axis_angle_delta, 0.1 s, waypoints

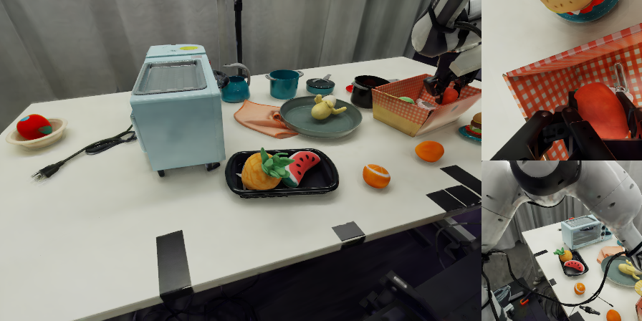R 520 -467 71, -6 -38 -92, 35 86 -38, 44. Camera 147 387 388, 73 -30 -62, -41 -91 -3

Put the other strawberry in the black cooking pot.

position: -1.3 1.5 2.1; rotation: 0.42 0.89 -0.20 1.6; gripper: 0.3
